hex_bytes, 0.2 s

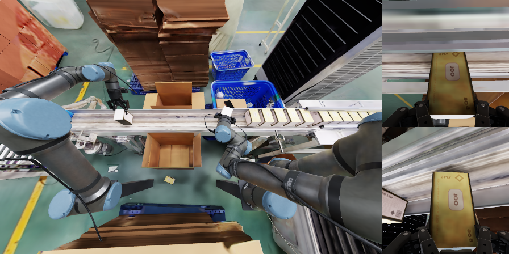R 244 676 390, 30 64 71, -93 2 37, 64. L -515 677 405, 0 79 -61, 100 0 0, 62. Camera 779, -1 92 40, 100 1 0

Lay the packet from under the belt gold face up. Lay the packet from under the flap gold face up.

78F7FB7DD7D898E78ABBE7AB8057DE806981806C06
